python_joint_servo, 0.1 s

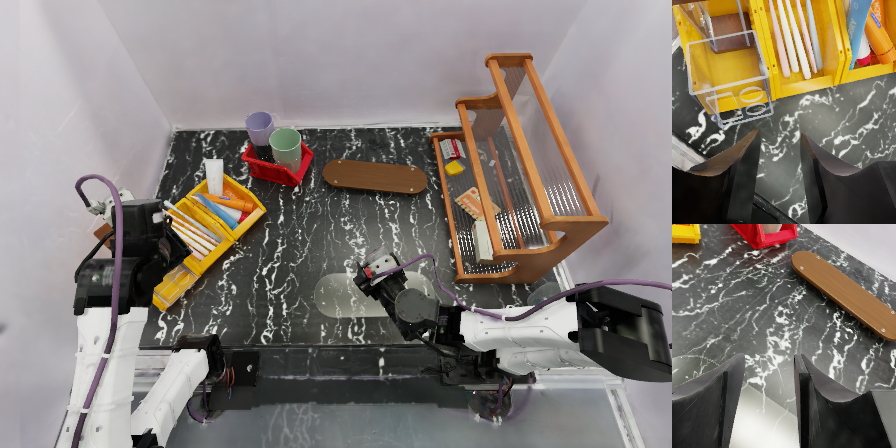R joints 75 69 18 44 47 -10, 202 -44 150, 88 46 -9, 47 -84 27, 39. L joints 1 44 60 -64 -23 -33, 186 355 230, 62 41 -67, 64 -76 12, 29. Camera -123 11 849, 51 2 -86, 0 -100 -2
right.servo_j([1.317, 1.208, 0.308, 0.768, 0.823, -0.176])
right.gripper.move(0.039)
left.servo_j([0.015, 0.772, 1.051, -1.115, -0.409, -0.581])
left.gripper.move(0.029)

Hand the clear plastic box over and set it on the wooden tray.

right.servo_j([1.355, 1.375, 0.292, 1.019, 0.847, -0.250])
right.gripper.move(0.038)
left.servo_j([0.152, 0.755, 0.944, -1.112, -0.363, -0.554])
left.gripper.move(0.028)
